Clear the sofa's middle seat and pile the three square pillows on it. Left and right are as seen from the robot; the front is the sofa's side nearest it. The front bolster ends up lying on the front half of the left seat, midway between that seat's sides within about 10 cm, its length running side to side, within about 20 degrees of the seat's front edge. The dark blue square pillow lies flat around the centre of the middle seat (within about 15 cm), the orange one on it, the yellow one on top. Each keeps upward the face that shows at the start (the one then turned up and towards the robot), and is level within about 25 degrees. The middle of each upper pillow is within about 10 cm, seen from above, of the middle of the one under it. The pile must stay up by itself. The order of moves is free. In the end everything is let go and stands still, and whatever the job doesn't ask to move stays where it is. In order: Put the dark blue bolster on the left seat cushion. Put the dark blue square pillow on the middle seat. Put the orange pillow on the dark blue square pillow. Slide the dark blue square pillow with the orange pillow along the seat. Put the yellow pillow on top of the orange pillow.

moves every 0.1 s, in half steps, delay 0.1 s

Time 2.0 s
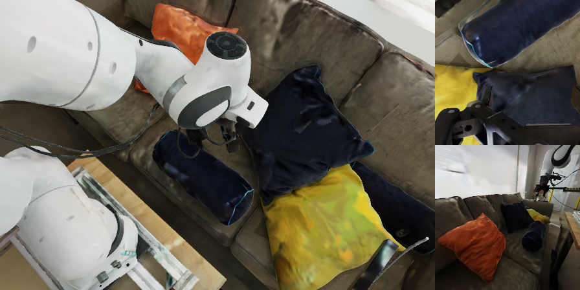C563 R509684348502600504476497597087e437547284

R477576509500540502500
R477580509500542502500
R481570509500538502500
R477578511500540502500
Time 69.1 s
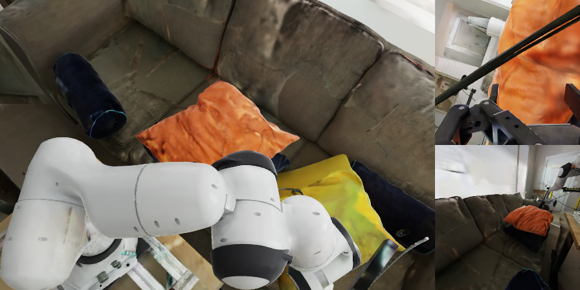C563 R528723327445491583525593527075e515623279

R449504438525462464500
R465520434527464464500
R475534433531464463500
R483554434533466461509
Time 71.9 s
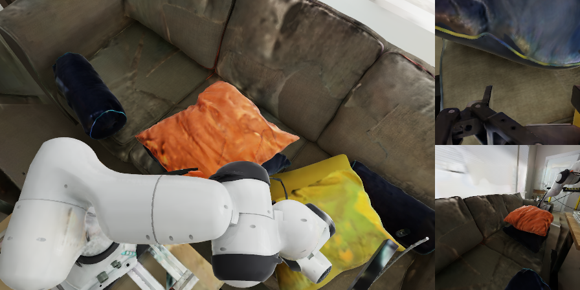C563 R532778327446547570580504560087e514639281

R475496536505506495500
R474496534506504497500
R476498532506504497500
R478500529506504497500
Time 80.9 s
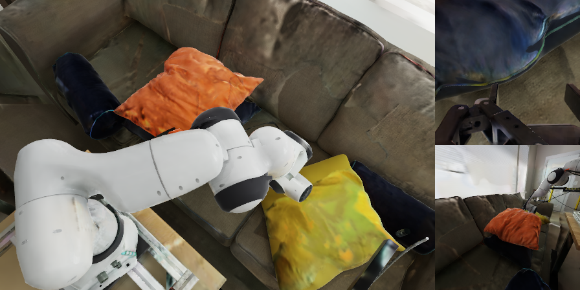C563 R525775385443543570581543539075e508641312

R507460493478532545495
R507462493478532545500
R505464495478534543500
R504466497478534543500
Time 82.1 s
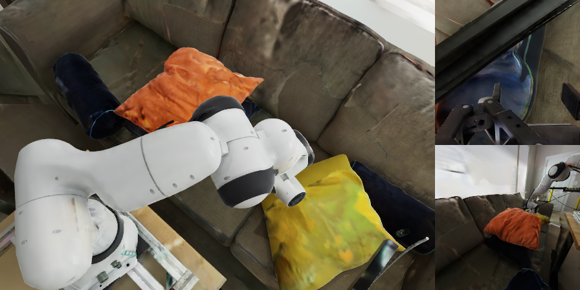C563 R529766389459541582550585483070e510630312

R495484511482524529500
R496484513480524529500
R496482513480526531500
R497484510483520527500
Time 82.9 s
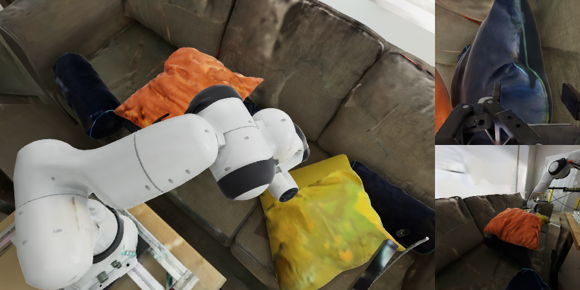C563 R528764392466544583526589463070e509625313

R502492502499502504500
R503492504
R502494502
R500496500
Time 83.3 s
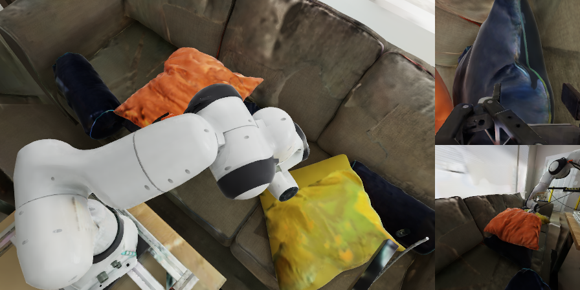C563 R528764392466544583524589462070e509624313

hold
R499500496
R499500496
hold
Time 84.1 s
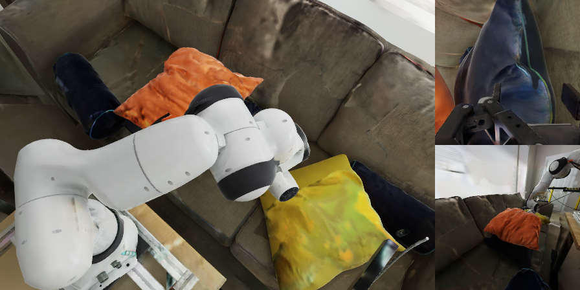C563 R528763392466544583523589462070e509624313

hold
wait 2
R497510521500500500495
R491518540502498500495
R486526558504498499500
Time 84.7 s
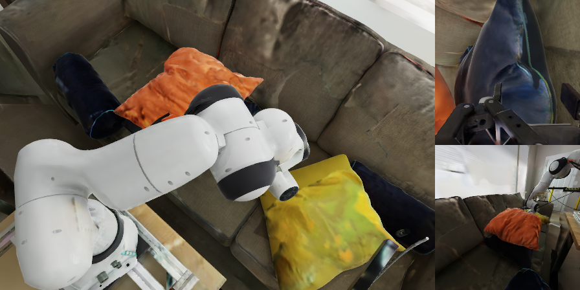C563 R527763393466544583524590463067e509625313

R485538569
R486546575504498497500
R488550576
R493544566502500498489
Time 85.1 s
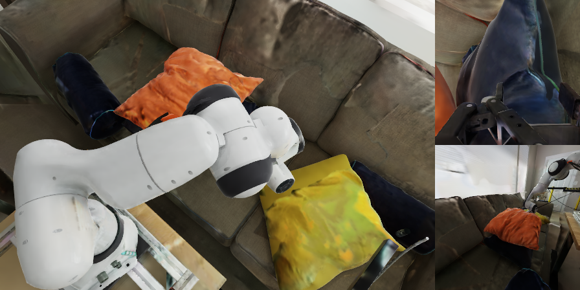C563 R524765401464542583525590465065e508628315

R498536555502502498489
R502528540500504500480
R506522531500506500488
R505520523500506500460
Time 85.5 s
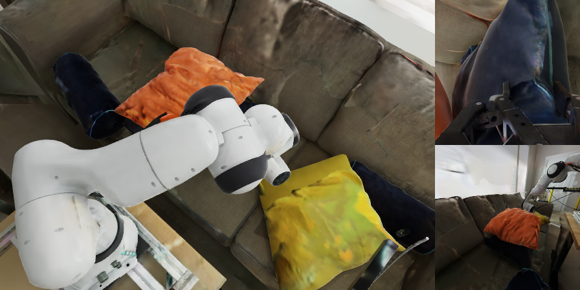C563 R522768407463542583526590466047e507632318

R499516524500504502460
R501514522500504502460
R499510524502504502468
R499508522502504502475
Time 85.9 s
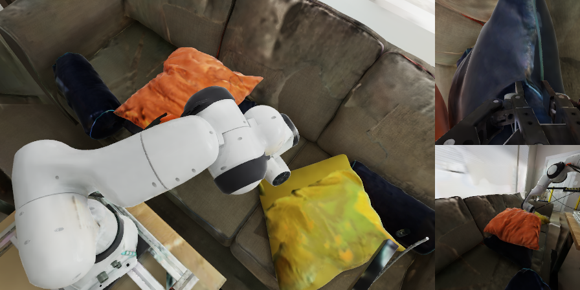C563 R523769407464542583527590466024e506633318

R499508522502504502476
R497508523502504502476
R497506519
R494506515
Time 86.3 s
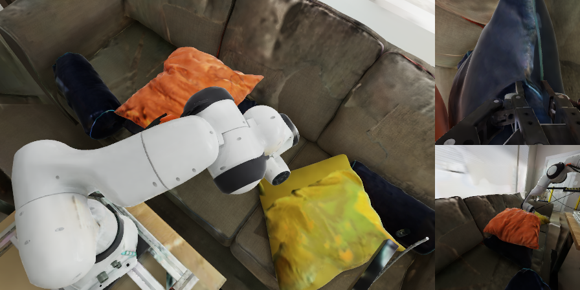C563 R523769408465542584526590466024e506634319

R491506511
R491506511
R501504510500498502490
R513502508500494502490
R523500505500492502490
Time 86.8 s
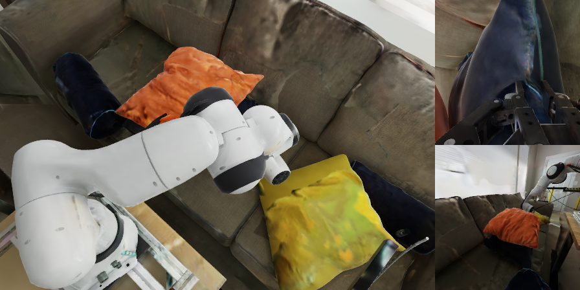C563 R524769409465542584526590466024e506635319

R530498500500488502490
R527498494500490502490
R535496487500490502490
R540494482500490500490
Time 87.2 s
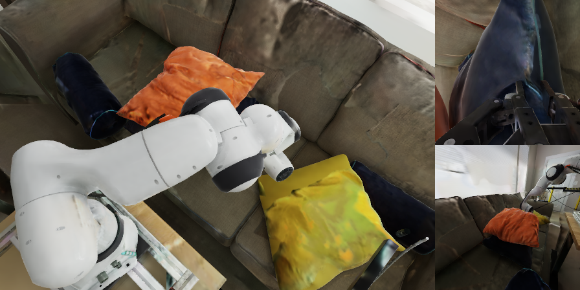C563 R525769412462541583526591467024e505637321

R544492480500490500490
R541494478500492498490
R545496476497492496490
R547496473497492496490
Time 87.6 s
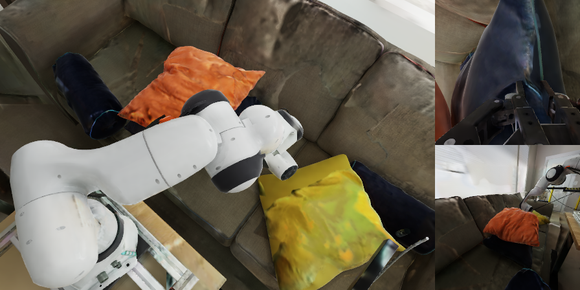C563 R526769412459540582526591468023e505639321

R551494473497492496490
R551494473497492496490
R547496471497492496490
R539498472497494496490
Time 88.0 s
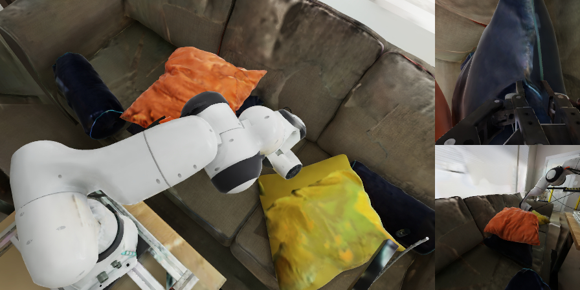C563 R529768412457540581527591469023e504640321

R535500473498496498490
R531500474
R531498474
R531496474497496496490
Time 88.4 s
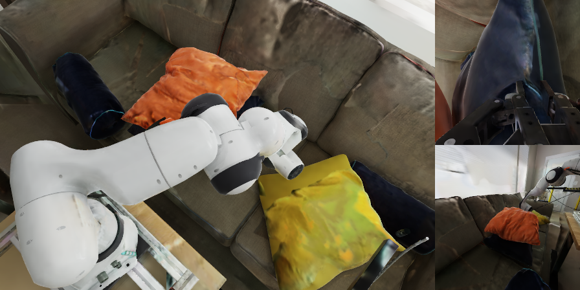C563 R530769412457540581527591470023e504642321

R529496476497496496490
R529498476497496496490
R527498478497496496490
R525498478497498496490
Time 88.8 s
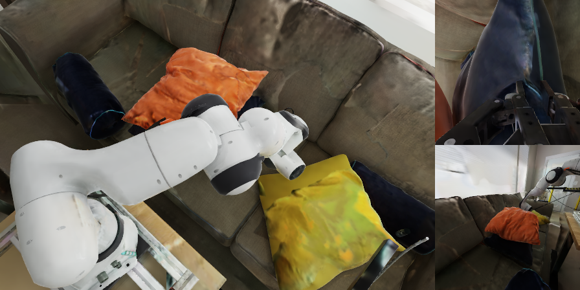C563 R530768412456540581526592469023e504642321

R525498478497498494490
R525498478497498494490
R525498478497498494529
R525498478497498494529
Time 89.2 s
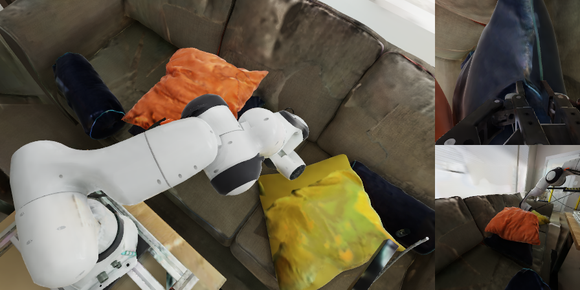C563 R530768412456540581526592470023e504642321

R525498478497498494528
R516496482497498496520
R500498488498496500511
R491498493
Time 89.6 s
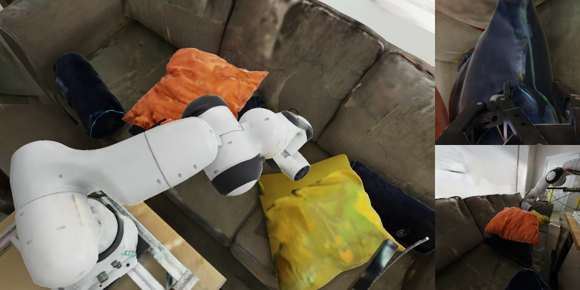C563 R535768410457542580529590468051e504642320

R487498496
R490496499
R490496499
R492496499
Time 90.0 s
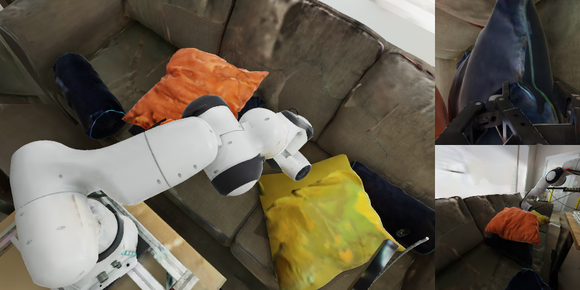C563 R534768409456542579529590468052e505642320

R494498499
hold
hold
R513482476
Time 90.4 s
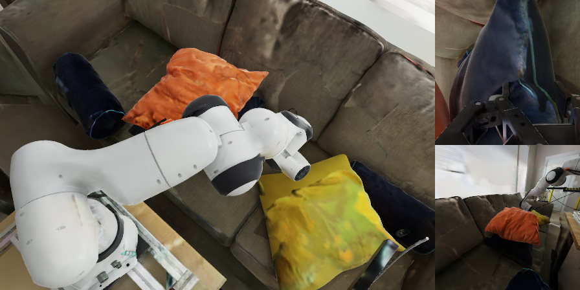C563 R533768409456542579529590469052e505641320

R524468452
R529464446
R517434435498488498500
R501408433495474497500
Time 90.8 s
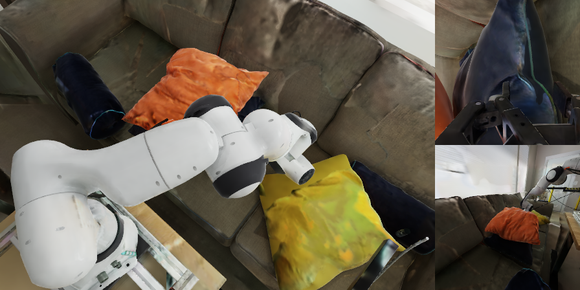C563 R536765404455542579528591468052e506638318

R481382434493460495500
R471362435491452493500
R465358438489448491500
R465364438486448488500
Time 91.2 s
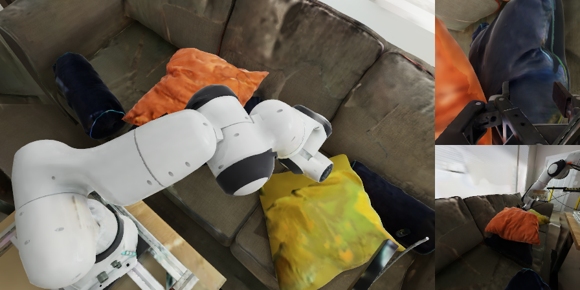C563 R535750394441543569535590473052e508625316

R468376442486448486500
R470386446488448486500
R477396449488448486500
R483406450490448483500
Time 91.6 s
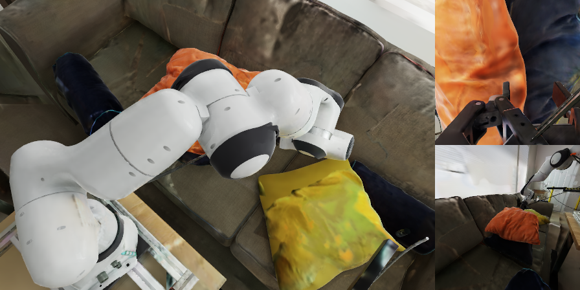C563 R531730384428550548546586479052e504609318

R492416455489448481500
R496422458491448481500
R501432464493448481500
R507438467495446480500
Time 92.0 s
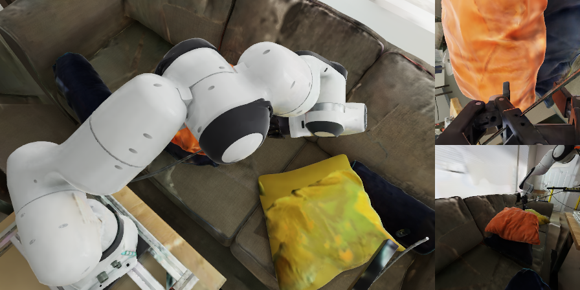C563 R530717375422558524556581486052e500600320

R516448471495444480500
R523456475497444480500
R529464480497444480500
R534470483497444480500
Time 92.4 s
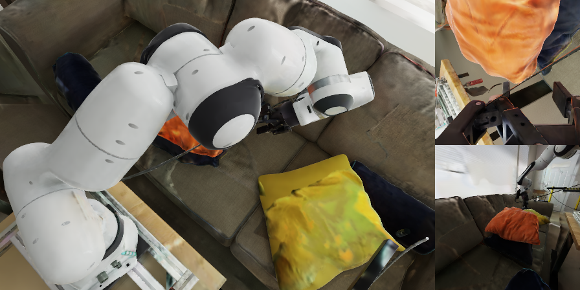C563 R531709368424565500565576496052e496594323

R538478485496442482500
R541484488496442482500
R545492492496442484500
R548498495496442484500
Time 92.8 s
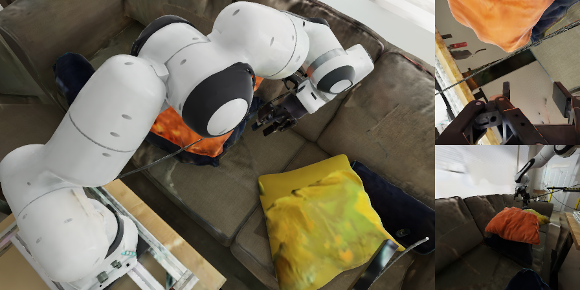C563 R535704362433571477571570509052e493593326

R552506499494440487500
R557514500494440487500
R561526504494440489500
R564534507494440489500
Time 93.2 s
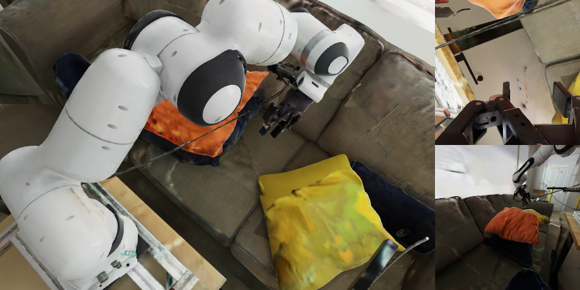C563 R541703358448573456572565523052e490594331

R570546512494440489500
R577556518494440489500
R582564521496438488500
R584572525496438488500
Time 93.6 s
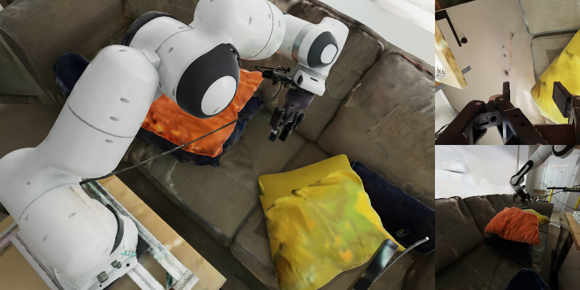C563 R549706355466572440568563537052e488598335

R586578526497436490500
R587582530497436490500
R588586534497436492500
R588590536497438492500
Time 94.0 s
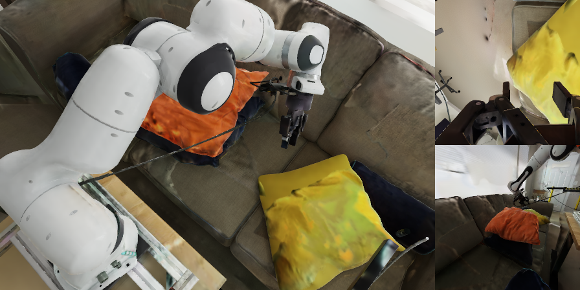C563 R560714354488570429560562551052e486603340

R570574537499452496500
R568576539502454498500
R570578541504452497500
R566572541504454497500
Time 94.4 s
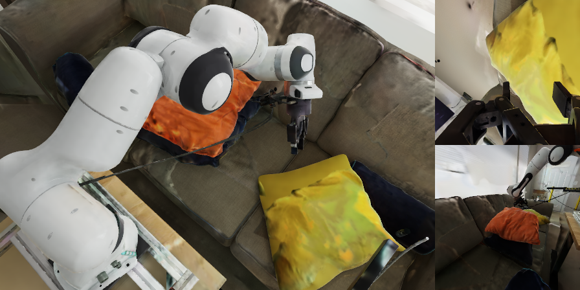C563 R569723354506567426551561560052e485610343

R567580543504452497500
R567586545504452497500
R563584546504452497500
R565588548506452497500
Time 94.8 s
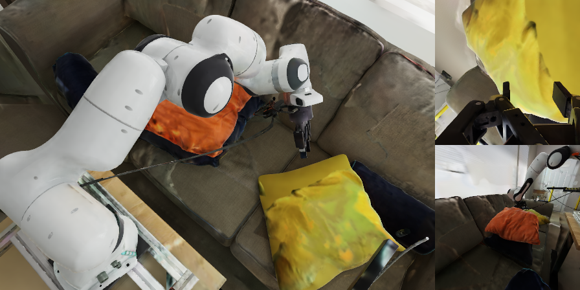C563 R578732355522567429542559569052e486615344

R567592549506452497500
R566590551508452499500
R560594554508454499500
R554592555508456499500
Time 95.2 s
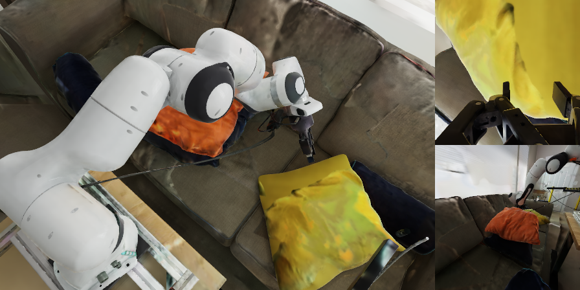C563 R587742357536567435530557576052e487622344

R546586554508460499500
R535568550506468501500
R523560549504476501500
R515554552505482503500
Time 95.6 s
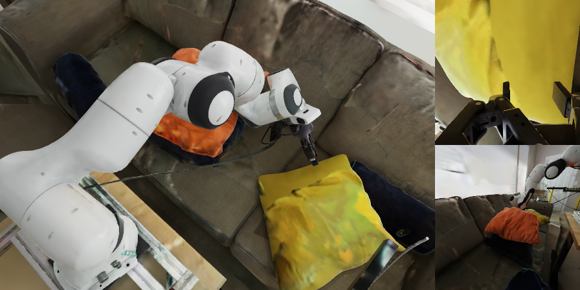C563 R592751359546567442522555581052e487629344

R511554553505486503500
R509552551505486505500
R506552546505488505500
R504548542505490505500
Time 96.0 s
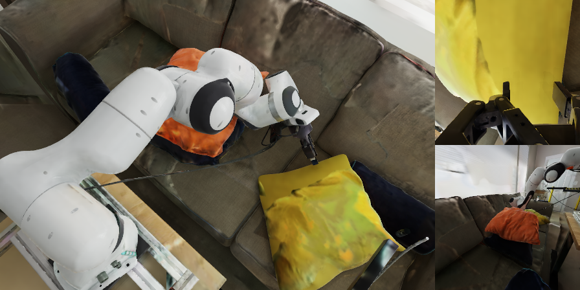C563 R594755361548567443520555581052e488634343

R502546540503490506500
R500546540503492508500
R497544539503492508500
R495538535503494508500
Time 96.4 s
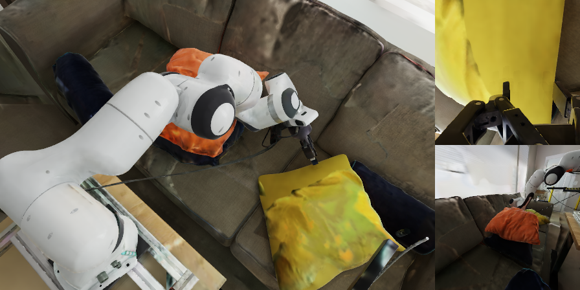C563 R595758363549567444519554582052e488638343

R492534531503494508500
R490528530503494510500
R490526530503494510500
R490524530503494510500
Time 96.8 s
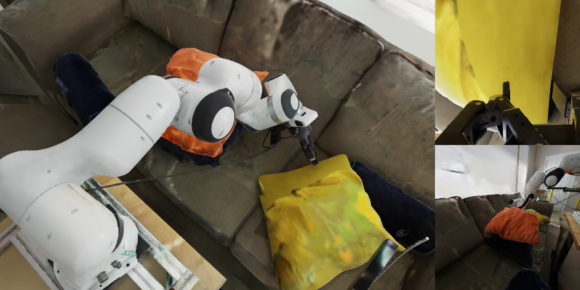C563 R595759363550566444519554582052e488641342

R488524530503494510500
R490524528503496508500
R493516523503498506500
R498508516
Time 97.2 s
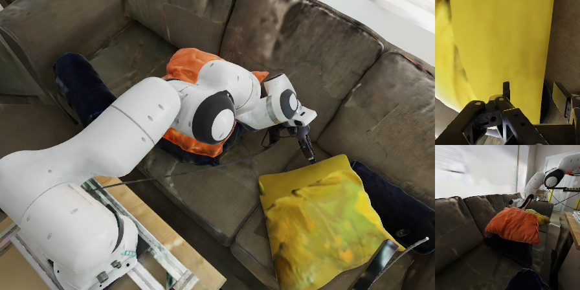C563 R594762365549568446516554582052e488642342

R503500508
R502496502
R502496498
hold
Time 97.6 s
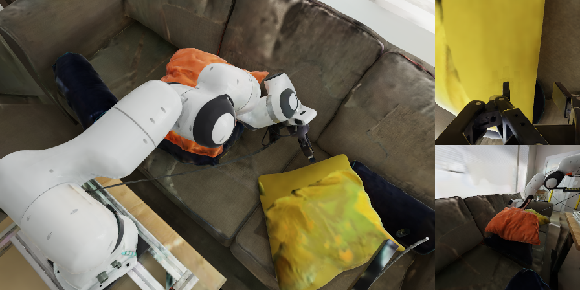C563 R594763367548569446515554583052e488644341

R496498499
R496498499
R496498499
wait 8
R498496500
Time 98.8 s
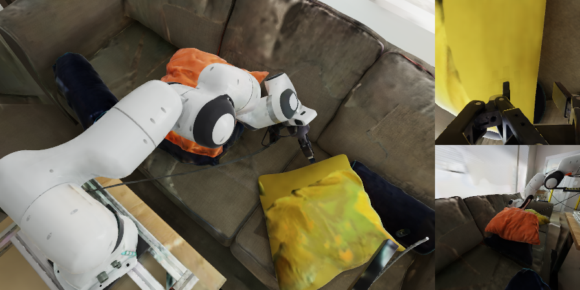C563 R594763367548569446515554583052e488644341

R500496502
R500496500
hold
hold
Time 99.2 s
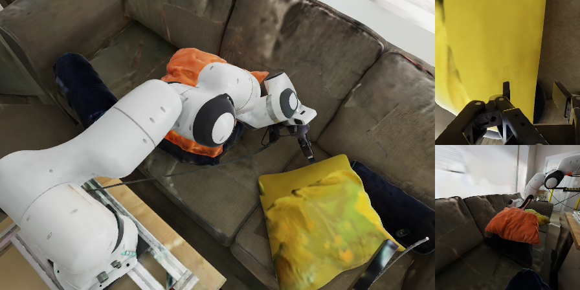C563 R594763367548569446515554583052e488644341

hold
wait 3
R502526498
R499552494
R502566484498500500500
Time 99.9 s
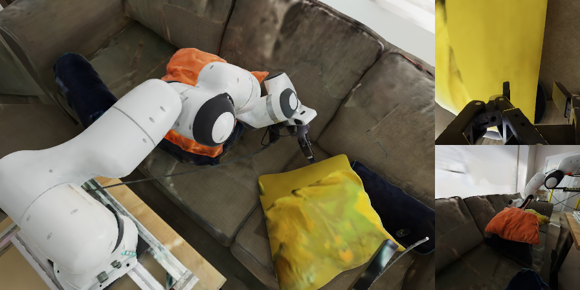C563 R593763366548569446515555582052e488645341

R505576479
R510556468498502500500
R513534462496502499500
R506512459492504499500
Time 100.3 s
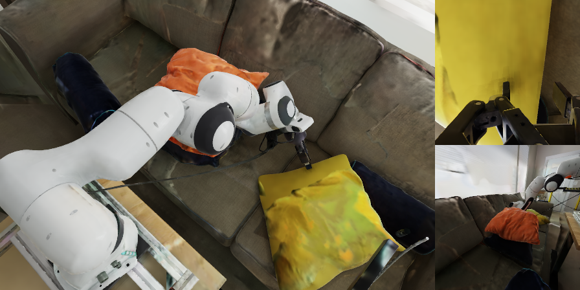C563 R592770362546569444515556582052e488650339

R500496458488506498500
R494492442482510499500
R488488429477514497500e503506494
R485492423477514497500
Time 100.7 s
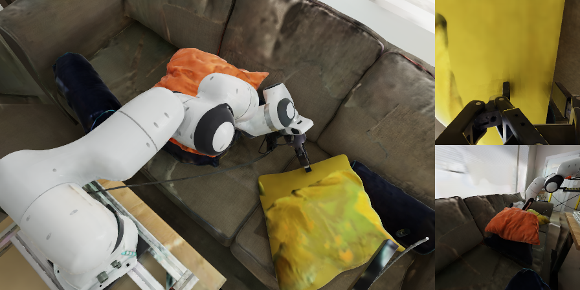C563 R591770359545566441517559579052e488650339

R484496415478514499500
R490496415477512497500
R488498411475514497500
R490500413475512497500
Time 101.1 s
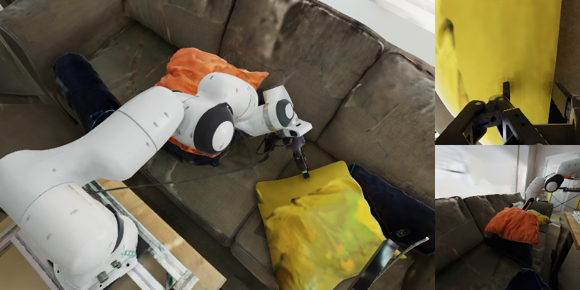C563 R588769352541562433522565573052e488650339

R490500411473512498500
R492504414475512495500
R495504422477510495500
R502506439483506494500e509526479
